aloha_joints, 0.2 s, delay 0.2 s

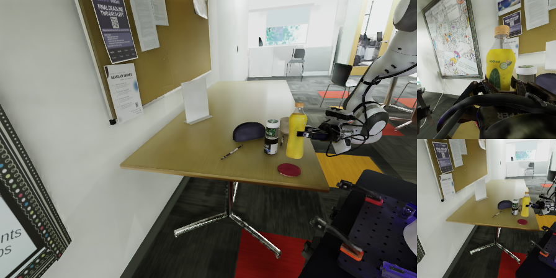R joints -67 57 5 -105 69 81 26, 435 -259 154, 66 74 13, 75 -64 -16, 60. Camera 140 496 514, 66 -60 -45, -70 -71 -6
[-1.177, 0.990, 0.088, -1.839, 1.199, 1.410, 0.448, 0.66]

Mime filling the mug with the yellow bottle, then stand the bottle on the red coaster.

[-1.131, 0.938, 0.084, -1.949, 1.142, 1.456, 0.251, 0.21]
